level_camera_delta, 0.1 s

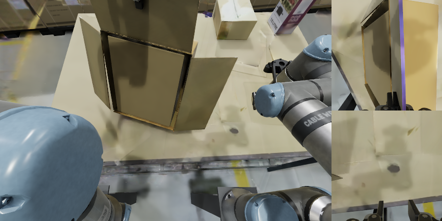R 388 589 305, 0 100 1, 100 0 -7, 36. L -74 287 479, 0 100 0, 35 0 94, 4. Camera 900, 1 90 44, 100 -1 0

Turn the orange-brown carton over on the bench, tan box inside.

R518498508500501500501 L515500498500519500496
